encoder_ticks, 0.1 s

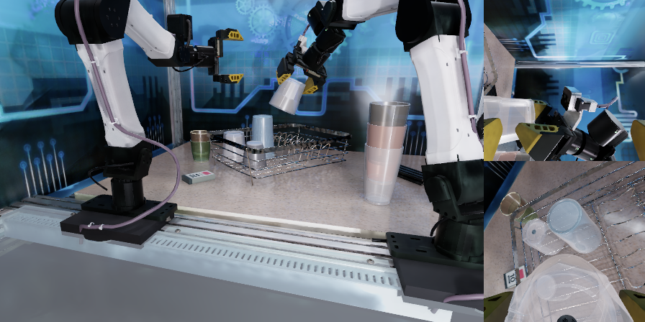R joints 34 111 112 -49 -16 14, 403 21 269, 38 59 -71, 52 -77 -36, 71. L joints -1 75 52 25 47 -91, 386 175 349, 67 -74 0, -1 -1 100, 92. Camera -508 -101 294, 92 28 -27, 29 -96 0
2435,3308,3321,1494,1871,2206,71,2039,2899,2636,2331,2585,1010,92

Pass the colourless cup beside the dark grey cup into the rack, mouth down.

2474,3407,3443,1358,1982,2105,30,2039,2900,2635,2332,2585,1008,93
